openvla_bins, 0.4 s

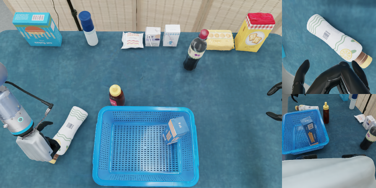R 353 28 562, -76 2 65, 28 -89 36, 52, tips -14 89 123, -27 132 142, -29 79 90, -40 82 72, -55 80 61. L -299 142 689, -13 -13 98, 3 99 14, 86, tips 20 78 133, 33 150 139, 32 78 86, 43 81 68, 57 78 58. Camera 832, 2 -37 -93

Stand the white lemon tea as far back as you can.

128 128 128 128 128 128 142 128 128 128 128 128 128 128 128 128 128 128 128 128 128 128 132 123 140 120 108 25 231 128 128 128 128 128 128 128 128 128 128 128 128 128 128 128
